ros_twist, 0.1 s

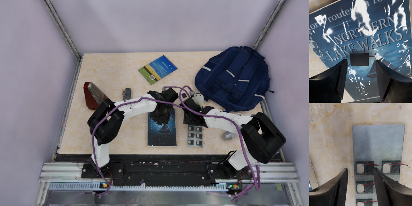R 260 -143 29, 53 -4 -84, -11 -99 -2, 40. L 254 23 41, 24 -8 -97, -33 -94 0, 46. Camera -156 21 970, 49 3 -87, 1 -100 -3

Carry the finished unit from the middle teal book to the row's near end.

right_twist: {linear: {x: -0.003, y: 0.002, z: 0.004}, angular: {x: 0.00, y: 0.00, z: 0.00}}
right_gripper: {position: 0.039}
left_twist: {linear: {x: -0.004, y: 0.007, z: -0.024}, angular: {x: 0.05, y: 0.03, z: 0.00}}
left_gripper: {position: 0.043}
